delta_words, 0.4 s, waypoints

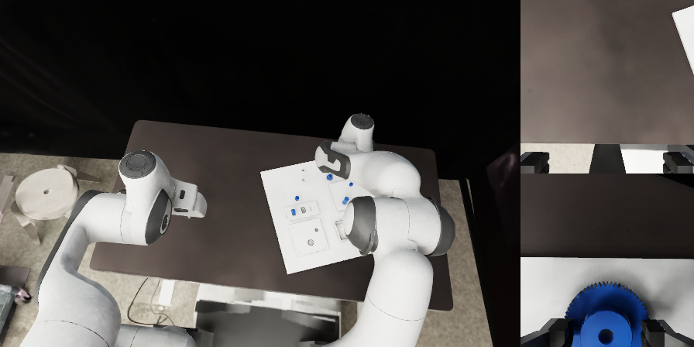R 317 1161 606, 0 100 0, 97 1 24, 47. L -223 879 315, 0 100 1, 99 0 -10, 78. Camera 1189, 1 90 44, 100 -1 0

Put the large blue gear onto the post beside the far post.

R right 0 tipaway 0 close 21 L open 1
